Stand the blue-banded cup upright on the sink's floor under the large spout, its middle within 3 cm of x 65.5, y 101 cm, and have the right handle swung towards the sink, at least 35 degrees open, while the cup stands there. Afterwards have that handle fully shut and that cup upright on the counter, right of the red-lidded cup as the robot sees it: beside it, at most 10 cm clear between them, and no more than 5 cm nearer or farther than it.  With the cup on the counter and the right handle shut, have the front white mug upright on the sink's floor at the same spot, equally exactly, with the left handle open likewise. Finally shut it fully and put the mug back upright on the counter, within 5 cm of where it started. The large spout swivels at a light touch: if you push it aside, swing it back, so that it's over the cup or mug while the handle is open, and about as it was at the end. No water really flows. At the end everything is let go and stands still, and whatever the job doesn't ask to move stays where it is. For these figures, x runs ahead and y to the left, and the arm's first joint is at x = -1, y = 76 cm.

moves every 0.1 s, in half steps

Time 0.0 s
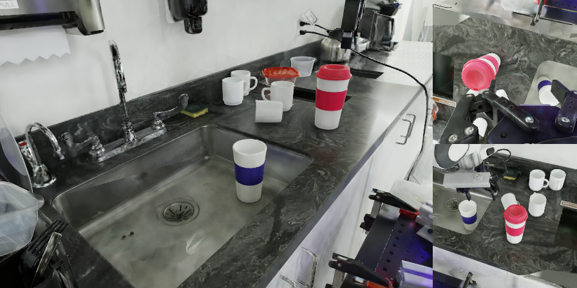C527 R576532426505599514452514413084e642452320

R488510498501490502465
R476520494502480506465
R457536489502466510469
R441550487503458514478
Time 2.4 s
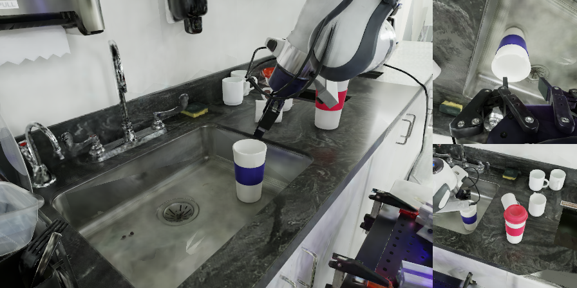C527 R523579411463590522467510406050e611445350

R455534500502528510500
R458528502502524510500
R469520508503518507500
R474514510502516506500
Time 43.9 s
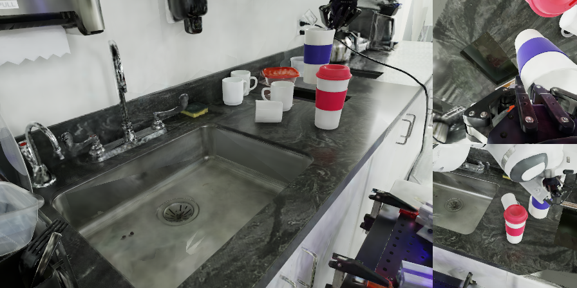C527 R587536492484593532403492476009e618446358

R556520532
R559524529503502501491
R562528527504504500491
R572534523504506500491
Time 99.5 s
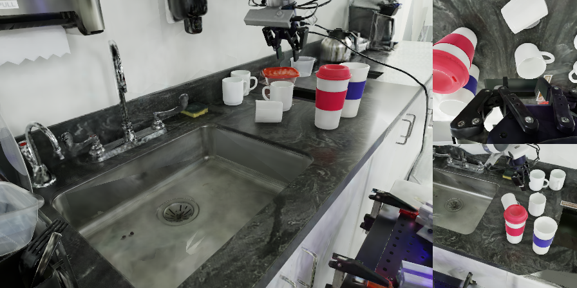C527 R554550482523593528426498567050e598450365

done
